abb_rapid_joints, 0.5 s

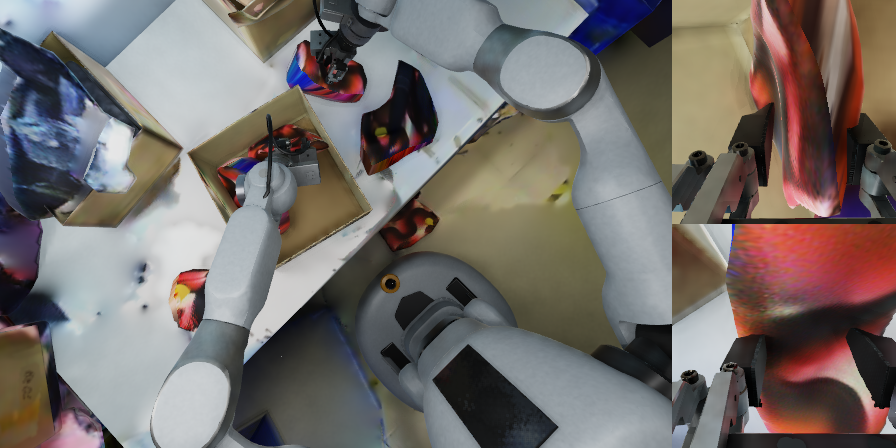R joints -157 -66 79 26 79 -24 -52, 719 -270 89, 24 32 -92, 71 -70 -6, 52. L joints 154 78 -93 -68 -15 11 33, 641 -62 94, 37 -32 -87, -68 54 -49, 35. Camera 372 -6 926, 5 -1 -100, -69 -72 -3
T_ROB_R: MoveAbsJ [-156.7,-66.4,79.3,26.5,79.5,-24.3,-52.4], vmax, fine, tool0;
T_ROB_R: g_MoveTo 51.5;
T_ROB_L: MoveAbsJ [153.8,78.4,-92.7,-68.3,-15.3,10.8,32.6], vmax, fine, tool0;
T_ROB_L: g_MoveTo 35.4;

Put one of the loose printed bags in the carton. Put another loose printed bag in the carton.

T_ROB_R: MoveAbsJ [-152.0,-64.6,76.0,31.8,82.1,-25.5,-51.6], vmax, fine, tool0;
T_ROB_R: g_MoveTo 10.7;
T_ROB_L: MoveAbsJ [154.4,78.5,-92.6,-68.1,-14.9,10.7,32.1], vmax, fine, tool0;
T_ROB_L: g_MoveTo 51.1;
